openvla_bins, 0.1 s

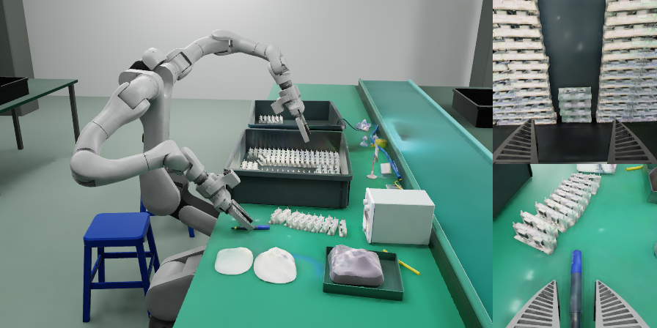R 11 216 1717, 67 68 30, 7 34 -94, 49. L 276 -127 2147, 41 88 24, 18 -33 92, 100. Camera 818, 0 -94 -34

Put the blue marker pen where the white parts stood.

124 118 122 128 128 128 107 128 128 128 128 128 128 215
